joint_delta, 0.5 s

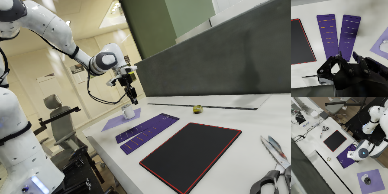R joints 20 13 -7 -131 5 143 18, 524 111 173, 1 1 -100, 17 98 1, 50. Camera 167 -677 353, 48 86 -20, 77 -52 -37

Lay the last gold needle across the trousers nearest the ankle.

R498497501502493488501501
